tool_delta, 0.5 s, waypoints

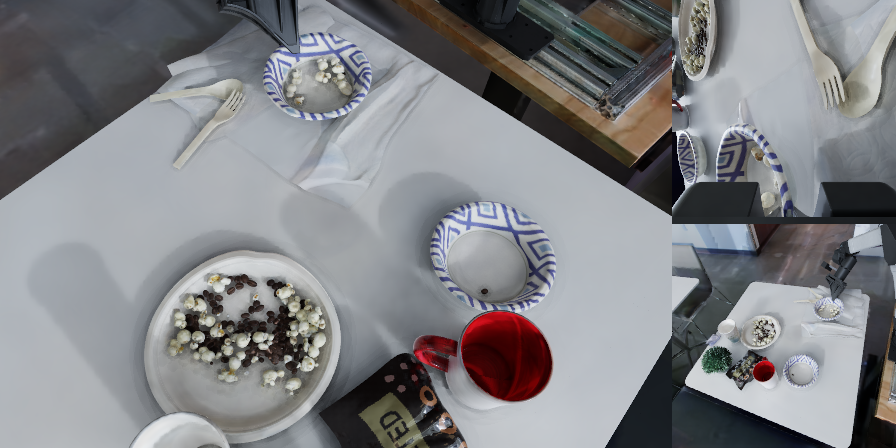R -59 503 557, 13 71 -69, -36 69 63, 8. Camera 578, 0 88 47, 100 0 0

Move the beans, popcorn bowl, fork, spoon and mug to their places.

R495561454499510500498
